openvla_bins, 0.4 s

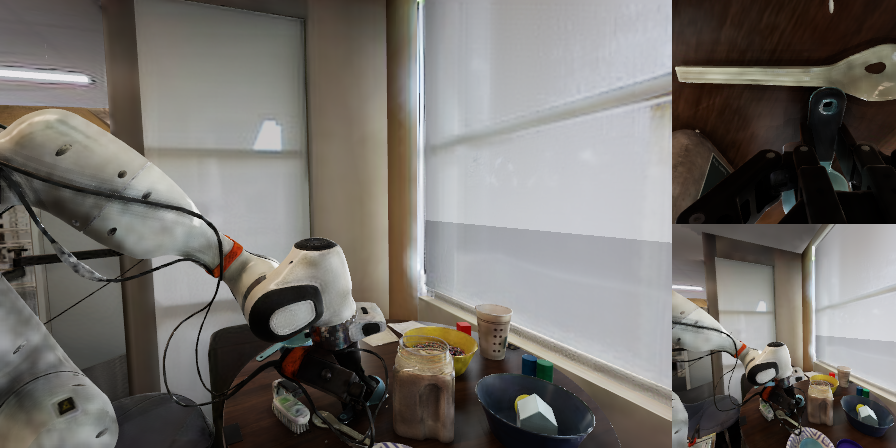R 31 352 625, 18 94 30, -81 -3 59, 22. Camera 410, -2 -100 -7

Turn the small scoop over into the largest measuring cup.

121 70 142 126 158 136 0
